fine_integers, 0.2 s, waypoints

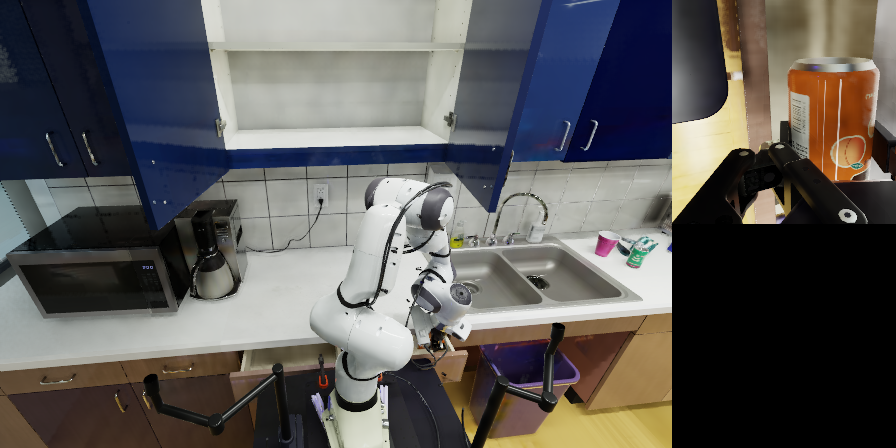R 257 -336 175, 33 1 -94, 94 -3 33, 56. Camera -518 126 1120, 87 -12 -47, -14 -99 0
25694,-33561,17503,20703,20207,3639,5618

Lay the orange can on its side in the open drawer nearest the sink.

26618,-34426,18178,20360,19831,3908,1685
